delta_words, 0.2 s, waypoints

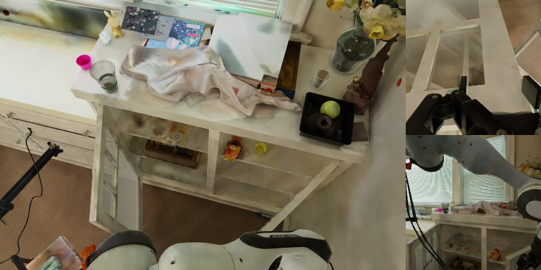R 229 1009 67, -24 88 41, -87 -1 -50, 69. Camera 887, 0 89 45, 100 0 0

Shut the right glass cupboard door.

R left 28 down 1 away 30 tipaway 1 cw 2 close 42
